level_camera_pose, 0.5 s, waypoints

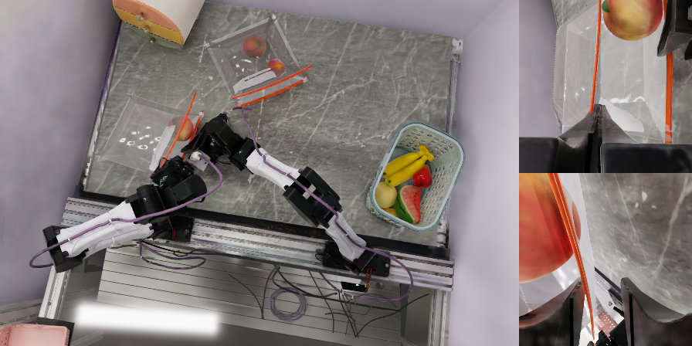R -210 1316 328, -74 62 24, 53 77 -36, 35. L -259 1197 275, -8 51 85, 65 68 -34, 2. Camera 1371, 0 98 20, 100 0 0
R447829332426562524553577464035 L435799319492551585565568466002

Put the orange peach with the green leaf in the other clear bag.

R445827332425561525552578465034 L435799319492551585565568466001
